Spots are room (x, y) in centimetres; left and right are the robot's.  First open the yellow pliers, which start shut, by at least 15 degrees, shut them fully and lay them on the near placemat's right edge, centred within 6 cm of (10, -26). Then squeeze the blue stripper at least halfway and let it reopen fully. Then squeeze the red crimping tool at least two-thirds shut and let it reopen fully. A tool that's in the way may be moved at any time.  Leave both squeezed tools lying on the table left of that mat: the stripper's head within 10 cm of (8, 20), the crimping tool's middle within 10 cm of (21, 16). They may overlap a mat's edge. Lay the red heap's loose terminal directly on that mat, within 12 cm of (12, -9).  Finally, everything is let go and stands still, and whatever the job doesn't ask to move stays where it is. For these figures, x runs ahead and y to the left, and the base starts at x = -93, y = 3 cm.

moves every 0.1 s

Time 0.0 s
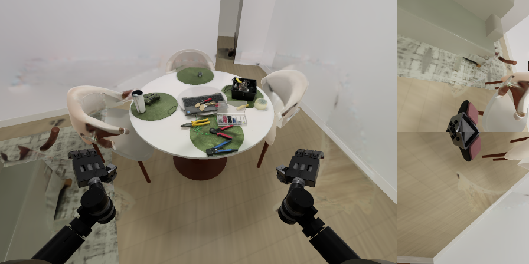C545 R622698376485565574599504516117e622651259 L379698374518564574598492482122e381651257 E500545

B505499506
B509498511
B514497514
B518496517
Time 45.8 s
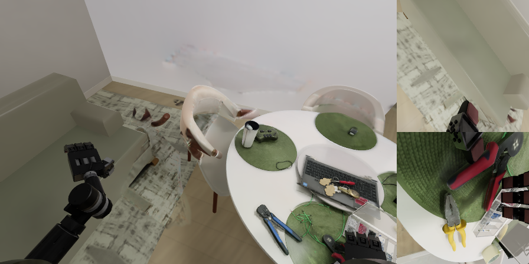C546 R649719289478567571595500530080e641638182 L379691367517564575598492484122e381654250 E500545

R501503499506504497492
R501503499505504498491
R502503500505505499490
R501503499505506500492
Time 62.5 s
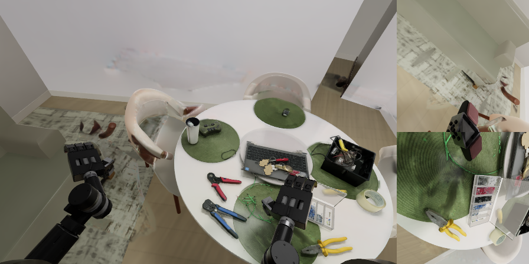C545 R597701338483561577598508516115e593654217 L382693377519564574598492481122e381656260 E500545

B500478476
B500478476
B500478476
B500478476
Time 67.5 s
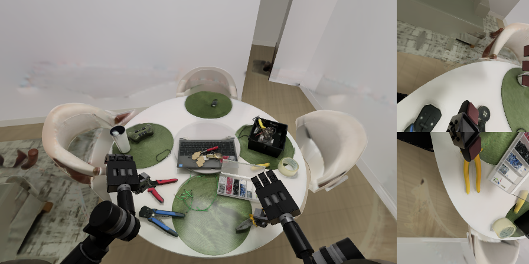C545 R573701332444578528562517576115e624655215 L425693355537574556590486460117e396657248 E500545

R482502516492475498500 L560501490492514497500
R483502518492475498500 L560502493490516498500
R485502518493476497500 L560501495490516498500
R486502518493477497500 L560501495490516497500
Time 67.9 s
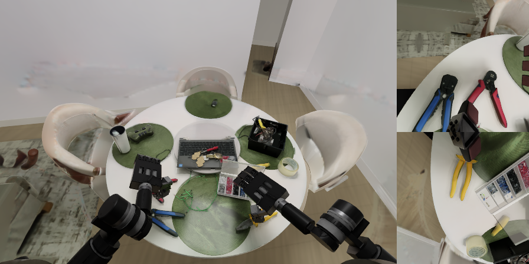C545 R564702338442581496530527591115e649650247 L451694352550580533578476442117e403655252 E500545

R490500514495484498500 L558501495490516498500
R496499512498491498500 L559501495490516498500e511489535
R497501505499495500500 L560500496490516498500e509485543
L558499497491516498500
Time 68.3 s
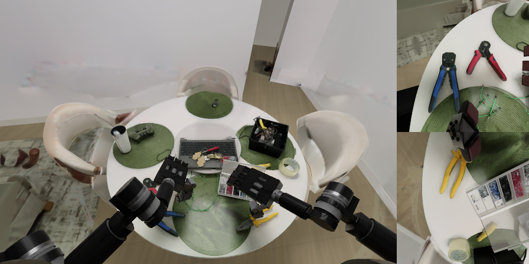C545 R562702341444581485519530594115e656643263 L477695349557582507561463429117e410650266 E500545

L560500496491516498500
L560500495490516498500e520474541
L556500496490515498500e519471543
Re497504495 L552499499492515499500
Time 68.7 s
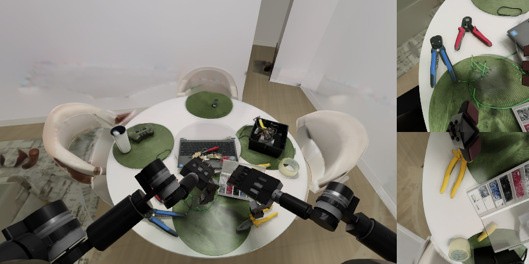C545 R562702341444582486519529594115e656643263 L503696347558579480541450424117e418640281 E500545

Re496504494 L538500498494510499500
L524499499496506500500
L511500500499503500500
L502499501
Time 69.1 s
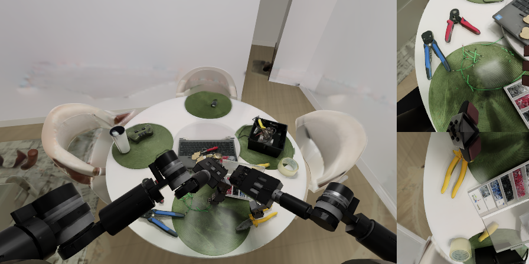C545 R562702341444581485519530594115e655643262 L512695346557577472535447423117e424633287 E500545

hold
hold
hold
hold
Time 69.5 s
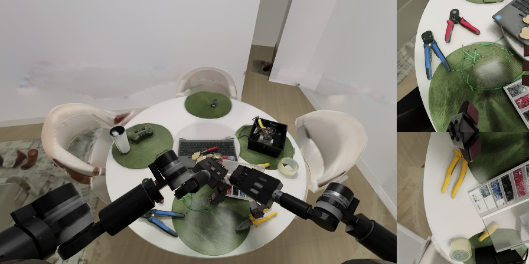C545 R562702341444581485519530594115e655644262 L512695346557577472535447423117e424633287 E500545

R500503500500500499500 L499504500
R500505501501500498500 L499508499
R500508503502499496500 L499512497500499499500
R500512503502499495500 L499515497e493499507
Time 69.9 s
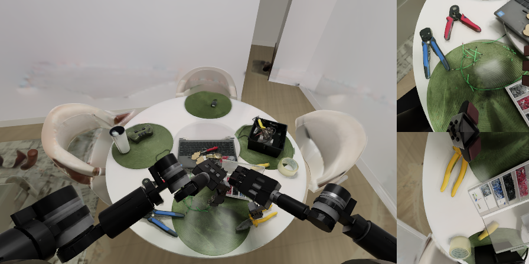C545 R562705342448584487519527594115e653645262 L512699345558577472535446423117e423634286 E500545

R499512502501499496500 L499514498501499500500e494496510
R499510501501499497500 L498508502
R500508501 L500506500
R500507500 L500505499
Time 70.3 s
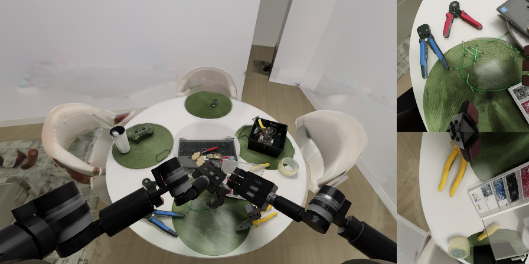C545 R562709343451586488519525595115e651646262 L511703345558577474535447423117e422633288 E500545

R500506500 L500505499
R500505500e496504494 L500504500
R500504500e496504493 L500504500
R499504499 L500505500
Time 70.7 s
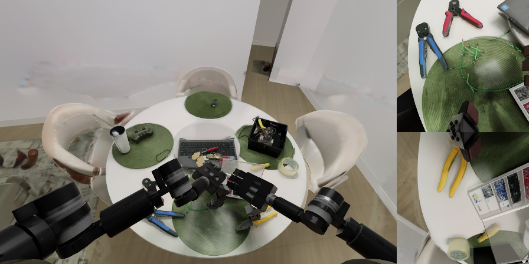C545 R562711343451586487519525595115e650647260 L511704346558577474535447423117e422633288 E500545

R500503499 L500505499
R500502500 L500504499
L500504500
L500503500
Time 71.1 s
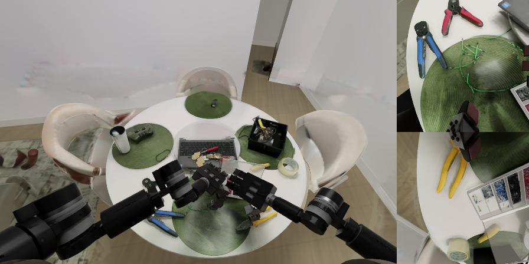C545 R562711343451586488519525595115e650647260 L511706345558577474535447423117e422633287 E500545

hold
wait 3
R501499499
R502498499499499500500
R504498501498497500500
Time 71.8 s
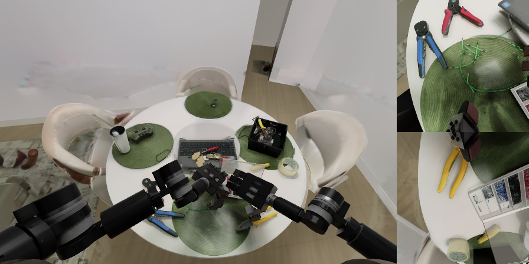C545 R562711343451586486518526595115e651646262 L511706345558577474535447423117e422633287 E500545

R506497503498496500500
R507498505498495501500
R506499506498494501500e515485518
R507499508498493501500e514483519
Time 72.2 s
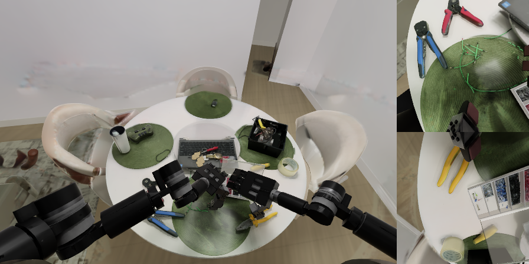C545 R564710344451585478509529595115e658639269 L511706345558577474535447423117e422633287 E500545

R506500506498493501500
R508500507498494501500
R507501506497494501500
R505501504496495502500
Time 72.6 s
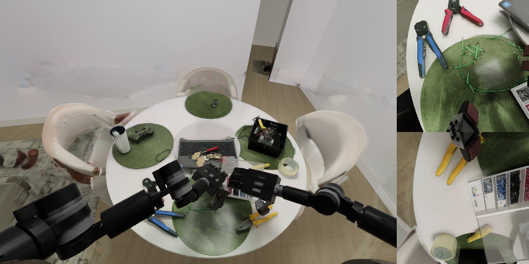C545 R567709348453584471498532595115e661635274 L512706345558577474535447423117e423633287 E500545

R503500504497494502500
R503501504497494502500e493507496
R503501504496495501500
R502500505497495501500
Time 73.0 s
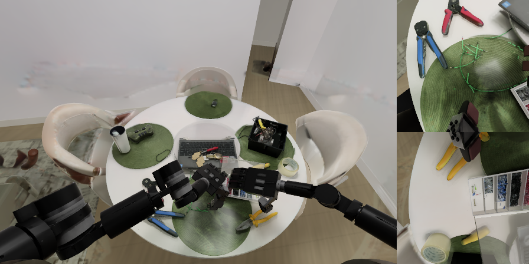C545 R569710349455582463489536593115e658637273 L512706345558577474535447423117e423633287 E500545

R503499507498494501500e487510497
R503499506497494502500e484511497
R502499506497495502500
R502499505496496501500
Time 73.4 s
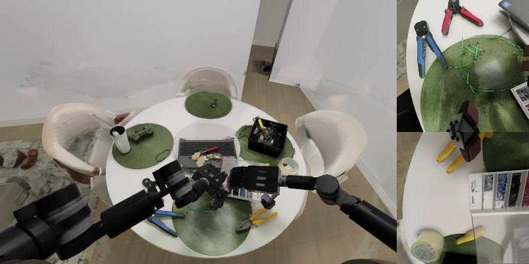C545 R570710352458579456480540590115e654639274 L512706345558577474535447423117e423633287 E500545

R503499504496496501500
R504499503496498501500e486507501
R504499501495499501500e485508499
R501499502496500501500
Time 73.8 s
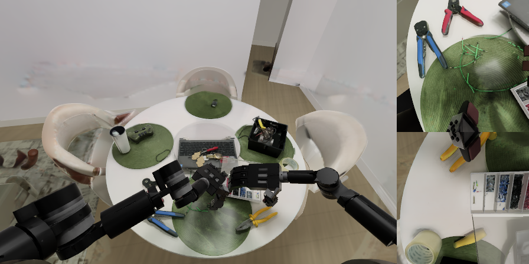C545 R572709352458575449476545586115e650640275 L512706345558577474535447423117e423633287 E500545

R499500503
R497500503
R495500502
R495500502e490505499
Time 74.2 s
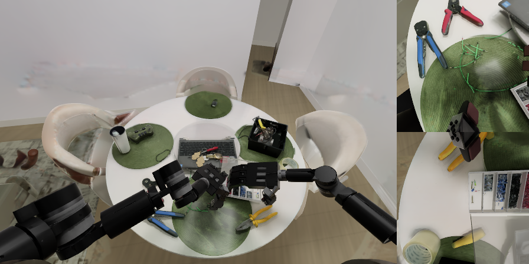C545 R571709353458575448477546586115e648640277 L512706345558577474535447423117e423633287 E500545

R496500501e490506498
R497500500
hold
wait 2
R501500500498500500500
